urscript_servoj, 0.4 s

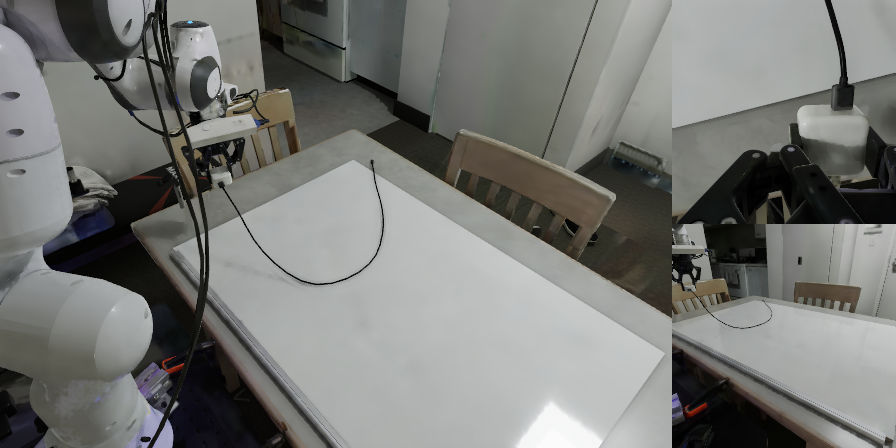R joints 38 17 7 -121 -2 139 -31, 410 408 155, 0 1 -100, -97 24 0, 46. Camera 54 -450 793, 48 58 -66, 77 -64 0
servoj([0.6629, 0.3004, 0.1198, -2.1153, -0.0389, 2.4195, -0.5449])
rq_move(123)

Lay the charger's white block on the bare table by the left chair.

servoj([0.7105, 0.4820, 0.1164, -1.9648, -0.0751, 2.4404, -0.4807])
rq_move(241)
